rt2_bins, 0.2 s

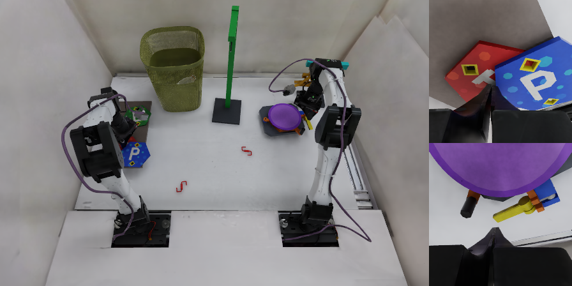R 421 -362 101, -6 13 -99, 88 -46 -11, 0. L 301 408 76, 4 -6 -100, -57 -82 2, 0. Camera -190 44 943, 50 -1 -87, -1 -100 0

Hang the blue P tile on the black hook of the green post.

0 128 128 128 128 128 128 255 125 124 129 128 128 128 255
